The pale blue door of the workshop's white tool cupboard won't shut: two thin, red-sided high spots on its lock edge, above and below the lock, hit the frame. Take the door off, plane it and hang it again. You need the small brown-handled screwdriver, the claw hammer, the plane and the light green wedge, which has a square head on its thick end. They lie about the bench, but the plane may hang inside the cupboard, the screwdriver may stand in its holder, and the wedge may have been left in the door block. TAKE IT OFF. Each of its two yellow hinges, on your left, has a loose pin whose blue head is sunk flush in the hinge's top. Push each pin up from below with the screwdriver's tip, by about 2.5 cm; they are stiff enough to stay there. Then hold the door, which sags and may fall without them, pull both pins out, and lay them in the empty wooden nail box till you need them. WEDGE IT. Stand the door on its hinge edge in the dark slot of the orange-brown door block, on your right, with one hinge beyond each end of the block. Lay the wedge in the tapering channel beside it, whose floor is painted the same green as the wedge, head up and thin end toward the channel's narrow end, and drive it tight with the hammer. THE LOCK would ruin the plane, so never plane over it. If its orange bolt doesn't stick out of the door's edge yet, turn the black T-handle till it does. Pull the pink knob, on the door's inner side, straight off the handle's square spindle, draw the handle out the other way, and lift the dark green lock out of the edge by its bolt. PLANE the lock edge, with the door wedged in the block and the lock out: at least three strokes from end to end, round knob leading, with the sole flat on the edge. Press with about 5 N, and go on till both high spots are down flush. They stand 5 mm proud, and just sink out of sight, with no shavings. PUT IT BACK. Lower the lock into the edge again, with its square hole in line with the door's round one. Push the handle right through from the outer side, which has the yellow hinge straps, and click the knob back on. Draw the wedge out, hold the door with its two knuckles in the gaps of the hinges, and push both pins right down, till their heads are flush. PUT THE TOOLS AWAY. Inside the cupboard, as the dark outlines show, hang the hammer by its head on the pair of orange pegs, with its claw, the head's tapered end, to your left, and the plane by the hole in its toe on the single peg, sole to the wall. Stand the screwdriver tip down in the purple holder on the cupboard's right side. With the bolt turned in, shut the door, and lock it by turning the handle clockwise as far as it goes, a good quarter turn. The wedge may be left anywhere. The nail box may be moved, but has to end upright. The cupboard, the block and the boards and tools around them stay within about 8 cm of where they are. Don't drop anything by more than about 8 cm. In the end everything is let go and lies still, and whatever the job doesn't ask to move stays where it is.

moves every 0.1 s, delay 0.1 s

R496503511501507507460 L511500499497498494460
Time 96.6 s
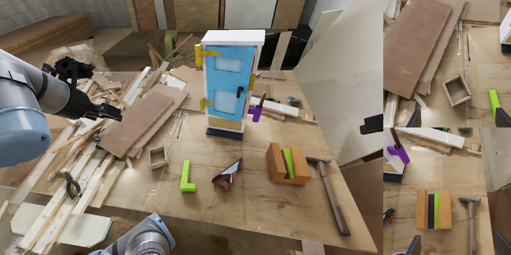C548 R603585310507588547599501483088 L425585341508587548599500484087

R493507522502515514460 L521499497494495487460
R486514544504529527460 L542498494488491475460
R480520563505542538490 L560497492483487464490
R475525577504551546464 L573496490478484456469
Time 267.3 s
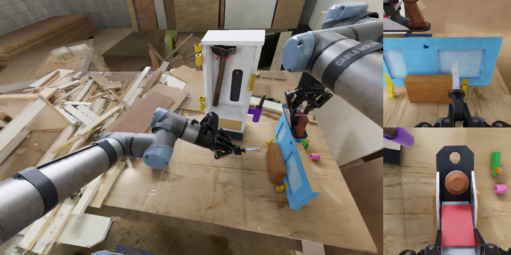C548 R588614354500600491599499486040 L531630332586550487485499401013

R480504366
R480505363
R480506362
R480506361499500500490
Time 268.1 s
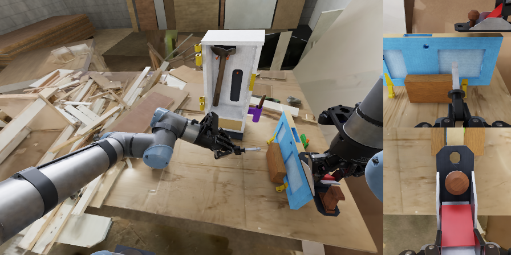C548 R579615293499600491599499486040 L531630332586550487485499401013

R499515485
R502512507
R505507532
R508505551498500500490
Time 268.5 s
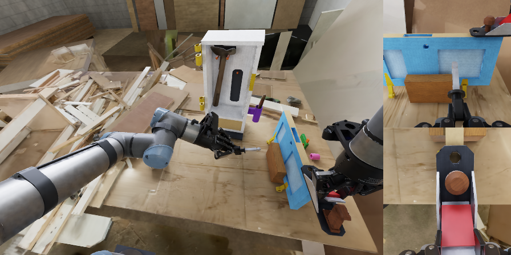C548 R578619286499599489599500485040 L531630332586550487485499401013

R510502565
R512502574
R513502578
R514502580499500500490
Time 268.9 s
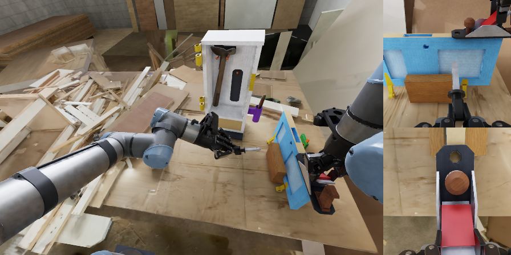C548 R580619300499599487599500485040 L531630332586550487485499401013

R514502580
R514502581
R514501581
R514501581502500499490
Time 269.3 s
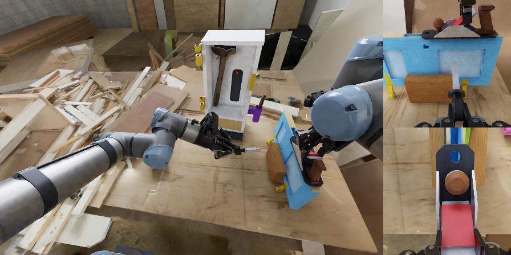C548 R583619318498599487599500485040 L531630332586550487485499401013

R514501581
R514500581504500499490
R514501581503500499490
R514501581
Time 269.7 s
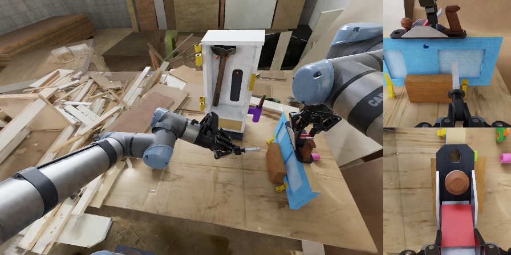C548 R585619338499599488599499485040 L531630332586550487485499401013

R514502581
R514503581
R515503580
R515503580501500500490
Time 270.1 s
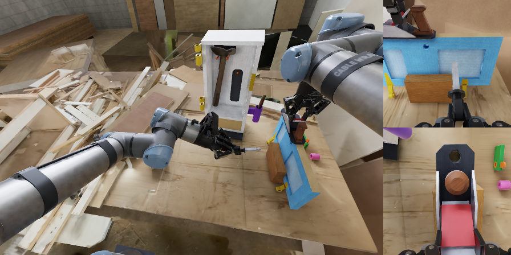C548 R588619357499599490599499485040 L531630332586550487485499401013

R513503570
R512502561
R508502542
R506502527
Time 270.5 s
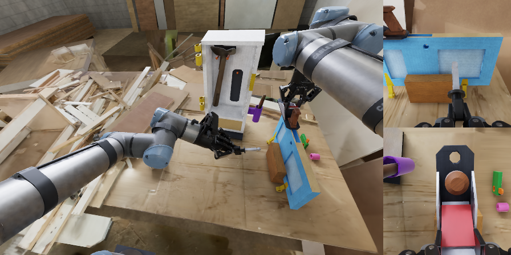C548 R591619374499600491599500485040 L531630332586550487485499401013

R503493506
R500484489
R497483472
R495484459
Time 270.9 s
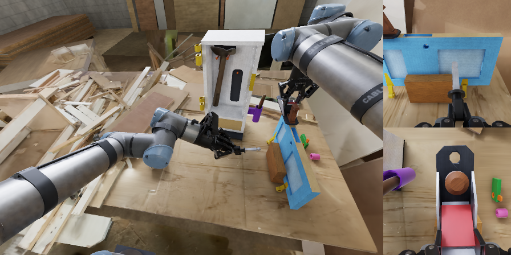C548 R592618377499600491599500485040 L531630332586550487485499401013

R495489464
R496494473
R498497485
R499499493
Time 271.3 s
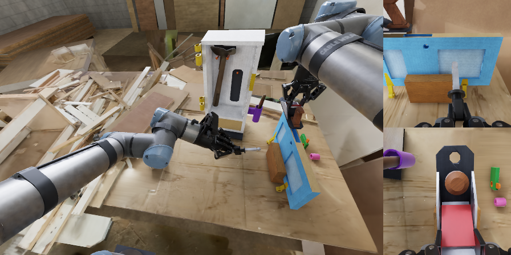C548 R591615369499600491599500485040 L531630332586550487485499401013

R500500498
hold
R501500503
R501500503
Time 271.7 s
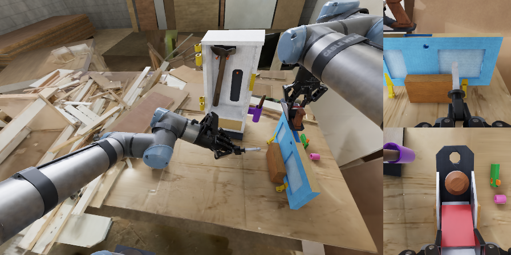C548 R590615367499600491599500485040 L531630332586550487485499401013

R501500503
R501501503
R501501502
hold
hold
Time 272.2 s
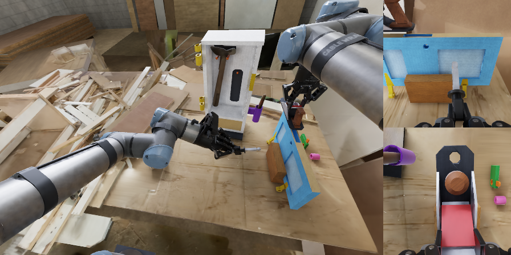C548 R590615368499600491599500485040 L531630332586550487485499401013

hold
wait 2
R497492491 L490499505
R495484483 L479498510501501501490
R488468468501500500490 L458496520501502503490
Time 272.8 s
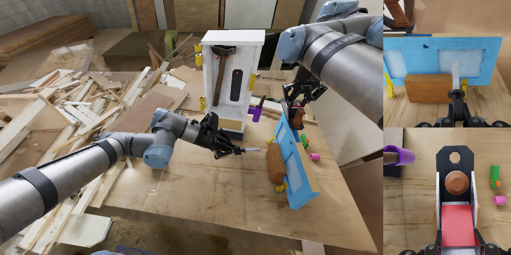C548 R591614367499600491599499485040 L531630332586550486485499401013

R482455456503500499490 L441493529502504504490
R462459459514502496490 L427492535502505505490
R444468466524503493490 L419490538502506506490
R428484481535505490490 L414490539502506506490
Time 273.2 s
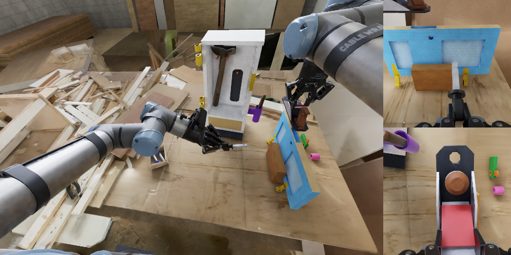C548 R586606359500600494599499485040 L519629338584553485482500402013

R417497493543506488490 L412490540502507506490
R411506501547507487490 L411490540502507506490
R408511506550507486490 L411490540502507507490
R409515512552507486490 L411490540502507507490
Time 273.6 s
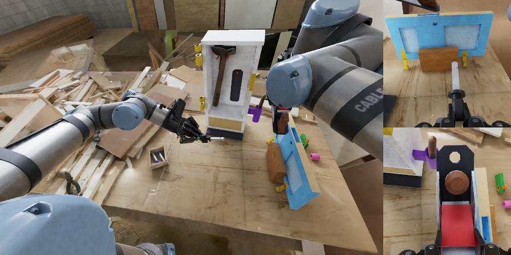C548 R568604356512596525598494480040 L498627348580558481477500403013

R411517516554507486490 L411490541502506507490
R420522525555507486490 L421491536501506506490
R428525533556507486490 L432492531501505505490
R441530543556507485490 L452495521501503503490
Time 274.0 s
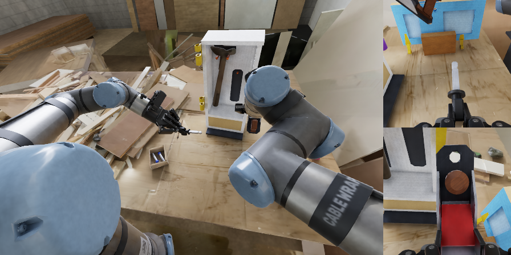C548 R547609361525574562595492471040 L478625357575562478472500404013

R452531548553506486490 L469497514
R468527538543506489490 L483498508
R479525543537505490490 L491499504
R489522535528505492490 L496499502
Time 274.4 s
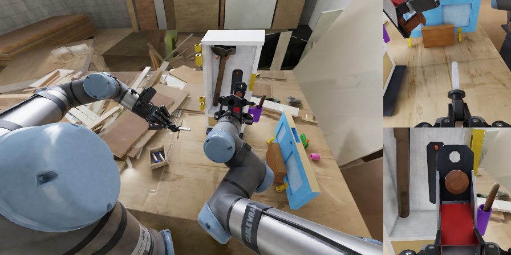C548 R534616373535539585593496464040 L469624361573564477470500405013

R494521543526504493490 L498500501
R498519537520504494490
R506517546515503496490
R513515553511503497490
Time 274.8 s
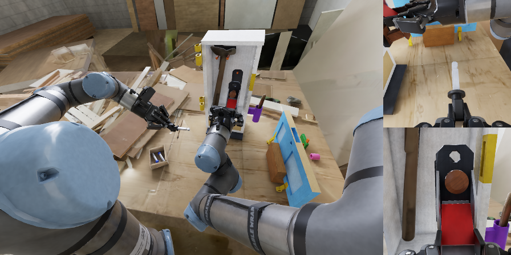C548 R531620382539517590592498460040 L468624361573564477470500405013

R518511561507502498490
R521508567504501499490
R520506562
R518504555
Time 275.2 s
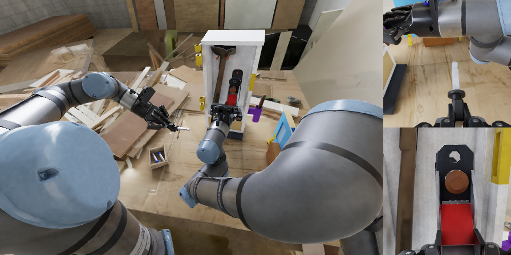C548 R534623396541510590591499459040 L468624362573564477470500405013

R513502538
R508501524
R505501513
R502501507
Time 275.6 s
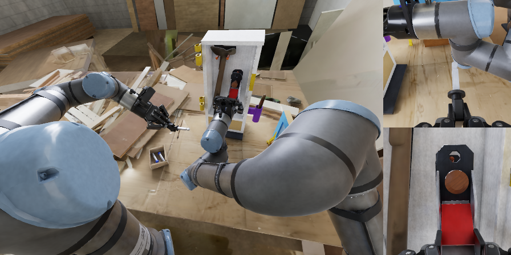C548 R538624406541510590591500458040 L468624362573564477470500405013

R501501503
hold
hold
hold
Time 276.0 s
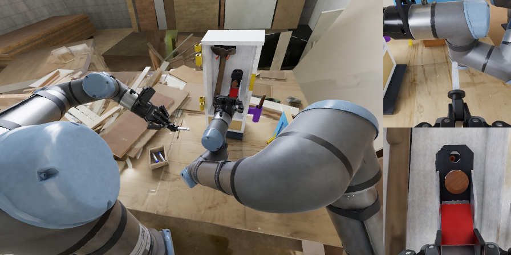C548 R538624408541510591591500459040 L468624362573564477470500405013

hold
R501500505
R503501511501500500490
R503501511
R503501510
R502500508
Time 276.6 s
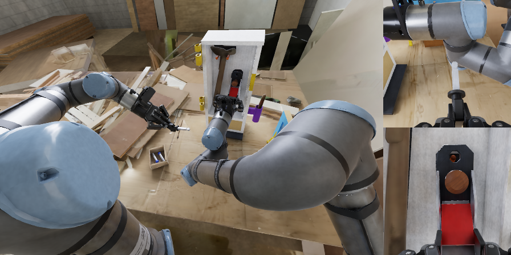C548 R539624410541509591591500459040 L468624361573564477470500405013

R502500506
R502501507
R503501509
R504502510
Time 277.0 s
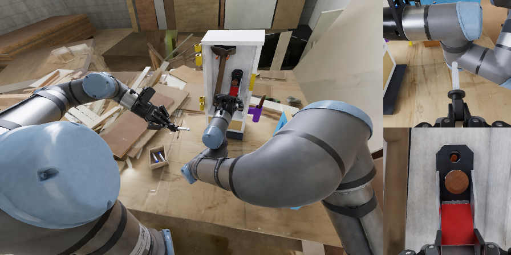C548 R539624411541509591591500459040 L468624361573564477470500405013

R504503511
R504504511
R504505511
R503504510
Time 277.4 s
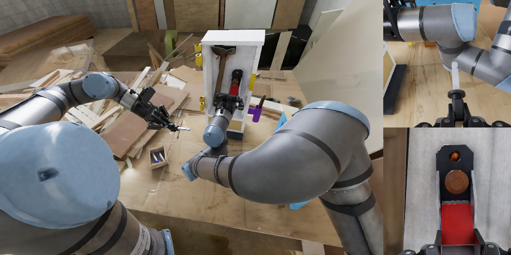C548 R540625414541509591591500459040 L468624361573564477470500405013

R503504509
R502503506
R501502504
R501501502500500500514
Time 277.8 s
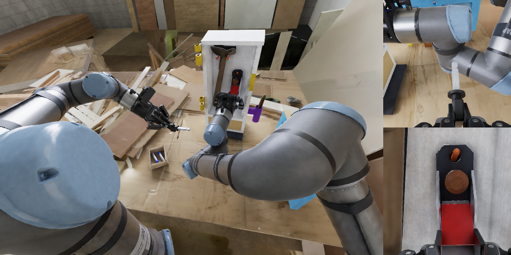C548 R541626416541509591591500459040 L468624361573564477470500405013

R501500501500500500508
R500500501500500500508
R500500501500500500508
R500500500500500500508
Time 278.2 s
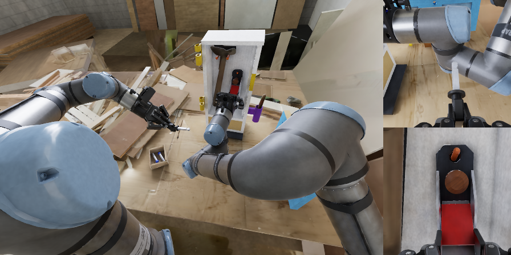C548 R541626416541509591591500459045 L468624361573564477470500405013

hold
hold
hold
hold
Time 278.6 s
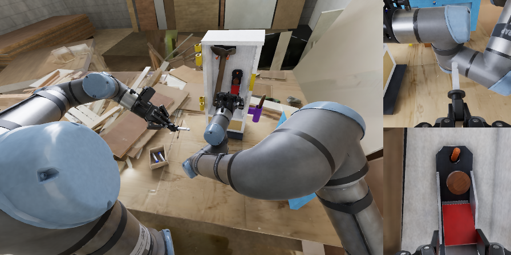C548 R541626416541509591591500459048 L468624361573564477470500405013

R496498491
R492496483
R484490466
R477484452
R473481441
R471479434
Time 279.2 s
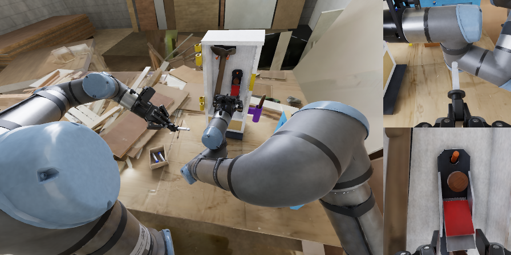C548 R538625410541509591591499459048 L468624361573564477470500405013

R478476429496499502500
R486474427492499504500
R506471425484497507500
R524468423477496510500
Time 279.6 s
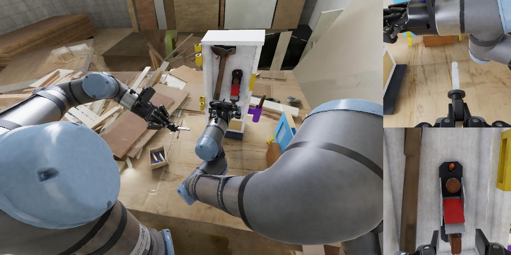C548 R532620393541512591591499459048 L468624361573564477470500405013

R540468423470494512500
R552469422466494514500
R564472425462494515500
R575474428459494516500
